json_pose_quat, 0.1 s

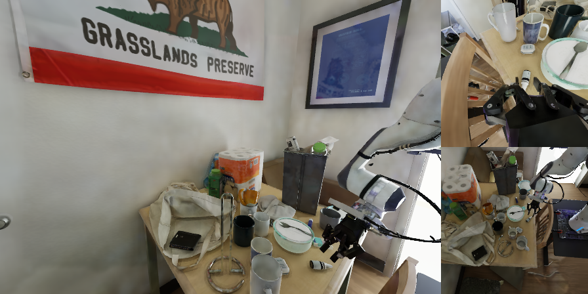R 418 -50 63, 27 68 -68, 88 -47 -12, 44. Camera 262 582 563, 77 -60 -20, -61 -79 2
{"arm": {"position": [0.418, -0.050, 0.063], "rotation": [0.251, -0.799, -0.451, -0.310], "gripper": 0.044}}

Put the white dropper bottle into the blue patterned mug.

{"arm": {"position": [0.421, -0.050, 0.060], "rotation": [0.256, -0.800, -0.447, -0.309]}}
